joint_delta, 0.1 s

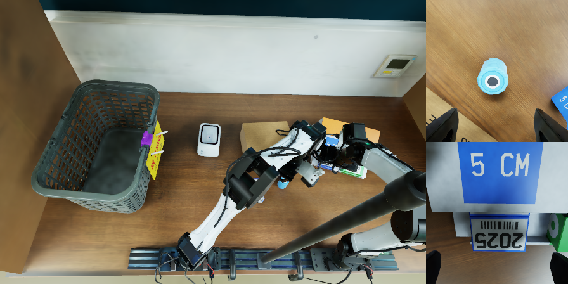R joints -4 89 53 -32 5 13, 344 -285 97, 39 -11 -92, -27 -96 0, 89. L joints -51 129 114 -74 4 82, 280 -95 106, -5 -7 -100, -76 65 -1, 62. Camera -119 211 940, 54 -3 -84, 0 -100 4

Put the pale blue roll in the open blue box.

R500500500500499500501 L478531536486453508501
